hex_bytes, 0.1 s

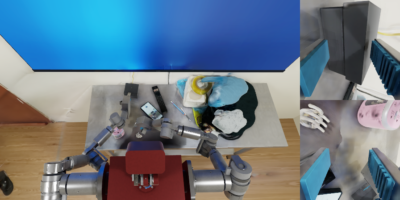R -62 1204 392, -56 81 16, -79 -58 19, 44. L -140 1257 637, 9 45 89, 5 -89 45, 46. Camera 1311, 1 90 44, 100 -1 0

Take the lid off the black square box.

80080080080080080065080180680C7FF80280D654
